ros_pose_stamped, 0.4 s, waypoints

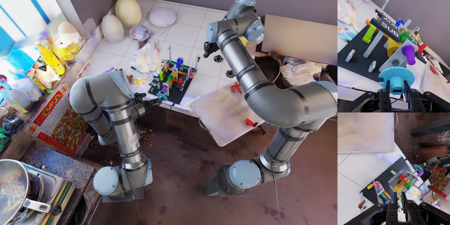R 612 -205 327, -5 41 -91, -42 82 39, 12. L 507 66 66, 62 -67 -40, -38 -71 59, 29. Camera -122 18 1068, 47 0 -89, -4 -100 -2
right_pose: {position: {x: 0.6122, y: -0.2051, z: 0.3269}, orientation: {x: -0.216, y: 0.954, z: 0.209, w: 0.021}}
right_gripper: {position: 0.0122}
left_pose: {position: {x: 0.5069, y: 0.0656, z: 0.0663}, orientation: {x: 0.836, y: -0.050, z: 0.395, w: 0.378}}
left_gripper: {position: 0.0288}

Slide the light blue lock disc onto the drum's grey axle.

right_gripper: {position: 0.0126}
left_pose: {position: {x: 0.5131, y: 0.0625, z: 0.0666}, orientation: {x: 0.836, y: -0.050, z: 0.395, w: 0.378}}
left_gripper: {position: 0.0002}
